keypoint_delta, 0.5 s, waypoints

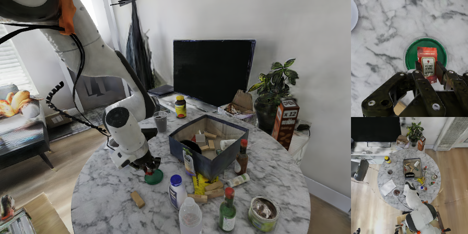R -157 529 517, 7 95 31, 99 -4 -12, 29. Camera 587, -4 47 88, 100 8 0

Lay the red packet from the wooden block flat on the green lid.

R511507510527495504469499508
